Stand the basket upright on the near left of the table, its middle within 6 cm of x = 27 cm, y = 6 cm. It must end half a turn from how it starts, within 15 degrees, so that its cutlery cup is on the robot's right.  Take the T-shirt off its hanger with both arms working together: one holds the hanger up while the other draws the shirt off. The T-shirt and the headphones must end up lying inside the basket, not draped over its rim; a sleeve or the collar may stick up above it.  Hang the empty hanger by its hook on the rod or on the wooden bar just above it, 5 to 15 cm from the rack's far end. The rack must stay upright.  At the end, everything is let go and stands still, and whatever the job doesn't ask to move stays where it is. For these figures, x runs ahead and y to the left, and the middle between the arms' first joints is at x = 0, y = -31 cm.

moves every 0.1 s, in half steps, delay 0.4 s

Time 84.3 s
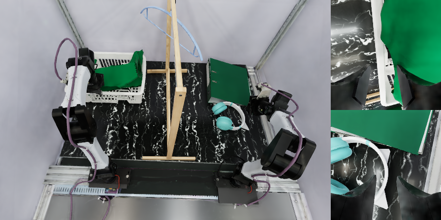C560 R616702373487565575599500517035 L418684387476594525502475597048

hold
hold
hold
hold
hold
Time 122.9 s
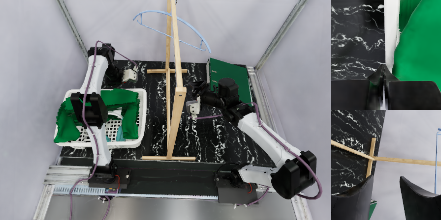C560 R527658370420533549484408535046 L439690394524597509502509400000

L502504507
L500482513509498499500
L500460519517498499500
L496432507522498499500
L494406492527498501500
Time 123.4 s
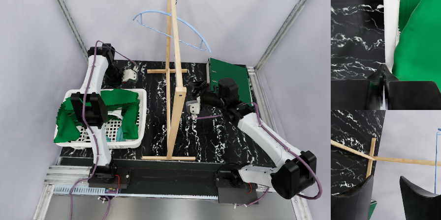C560 R527658370420533549484408535046 L439690394524597508502508400000

L489384469530498499500
L487362449534498501500
L484366429532498500500
L479386417525498500500
L478422419517498499500
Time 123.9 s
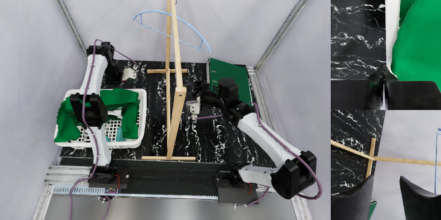C560 R527658370420533549484408535046 L439686394524596511502511401000

L480446434513500500500
L485462449511500499500
L489470463511500499500
L492474474511500499500
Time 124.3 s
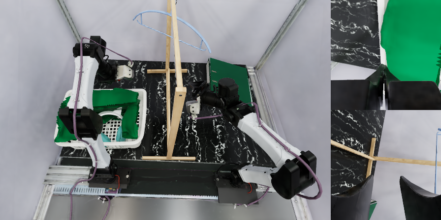C560 R527658370420533549484408535046 L438667383524594523503523403000

L492474480511500499500
L492476485511500499500
L492478485511500499500
L494478485511500499500
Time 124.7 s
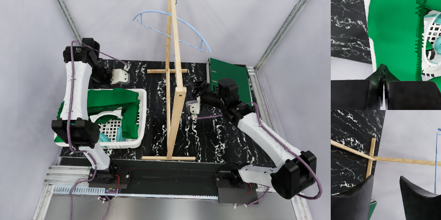C560 R527658370420533549484408535046 L436662373523594524503524403000

L494478485511500499500
L495478484511500499500
L494482485509500499500
L494486487507500498500
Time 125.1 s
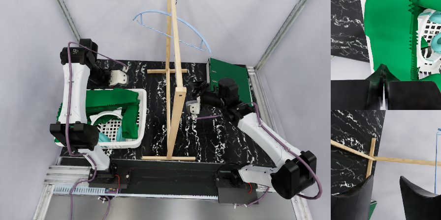C560 R527658370420533549484408535046 L435660371523594524503524403000

L495488490507500498500
L496490492505500497500
L498490493505500497500
L498492493505500497500
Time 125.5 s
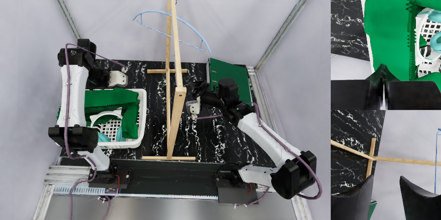C560 R527658370420533549484408535046 L435658369523594526503526404000

L499492491505500497500
L500492494
L503492497
L503496503
L503500505
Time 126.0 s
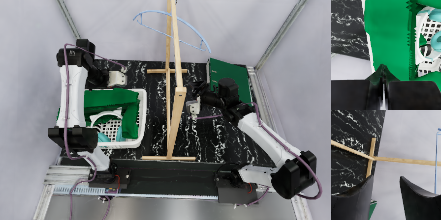C560 R527658370420533549484408535046 L434658369523594527503527404000

L502502507
L502502507
L500502506
L500502506
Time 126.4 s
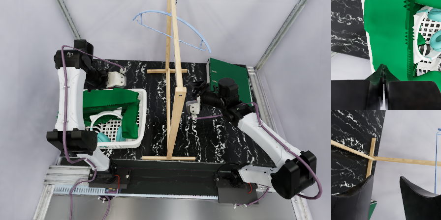C560 R527658370420533549484408535046 L434657367523593528503528404000

L500500506
L500498506
L500498506
L500498506
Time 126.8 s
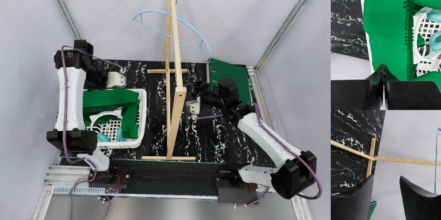C560 R527658370420533549484408535046 L434657367524593528503528404000

L500498506
L500498506
L500498506
L501500504
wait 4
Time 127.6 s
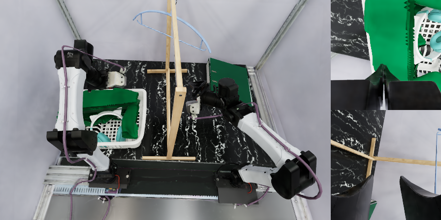C560 R527658370420533549484408535046 L434657368524593528503528404000

hold
L495478503510502501540
L487454506519502500540
L480422510534504501540
L475394513544506500532
L479400508542508501528
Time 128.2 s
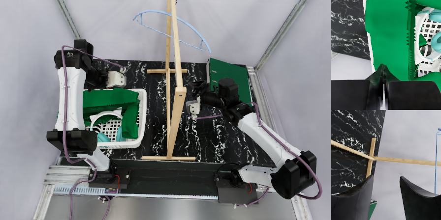C560 R527658370420533549484408535046 L434657368524593529503529404003

L484410503537508502517
L495440496525508502500
L497464495515506501500
L500478494508504501500
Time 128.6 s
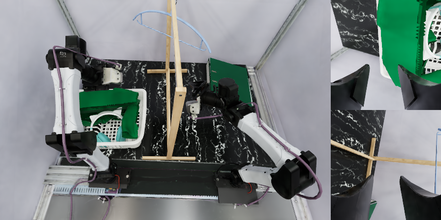C560 R527658370420533549484408535046 L431649371524588540503541409059

L500482494506502500500
L500482494506502500500
L500482494506502500500
L499484491
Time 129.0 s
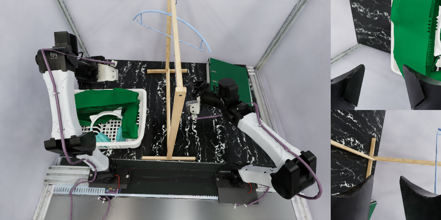C560 R527658370420533549484408535046 L430642372525584548501550413068

L499490491
L501494492
L502498494
hold
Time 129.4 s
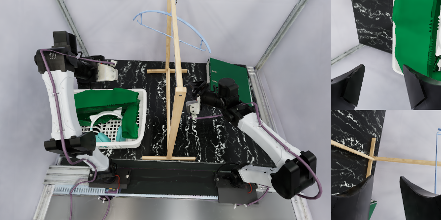C560 R527658370420533549484408535046 L430640372525583550500552414068

L500506500
L500504500
L500504500
L499504502
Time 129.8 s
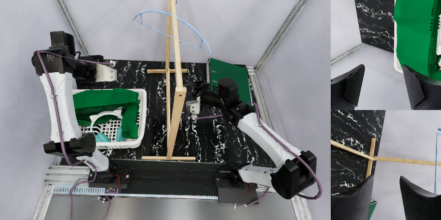C560 R527658370420533549484408535046 L430639371525582552500553415068

L499504502
L499504502
hold
hold
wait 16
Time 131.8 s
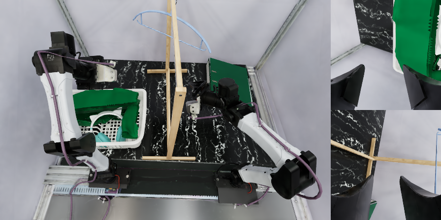C560 R527658370420533549484408535046 L430639370525582551500553415068

hold
hold
hold
hold
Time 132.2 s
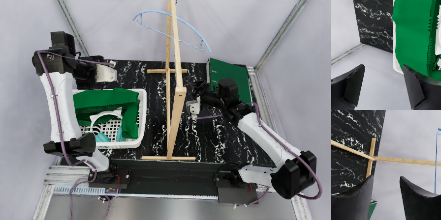C560 R527658370420533549484408535046 L430639370525582551500553415068

done
